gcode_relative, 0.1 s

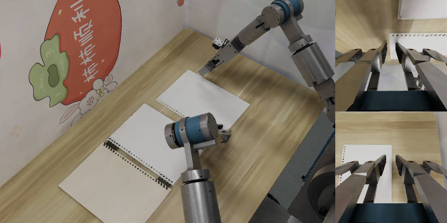R 535 -294 52, 50 -1 -86, 0 -100 1, 26. L 358 -140 20, -1 -70 -72, 100 -2 0, 22. Camera 93 473 953, 38 -48 -79, -79 -62 0

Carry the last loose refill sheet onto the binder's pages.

T1 G91 G1 X0.4 Y1.0 Z-14.6 A0.0 B0.0 C0.0 S26.5
T2 G91 G1 X0.0 Y0.0 Z0.0 A0.0 B0.0 C0.0 S24.1
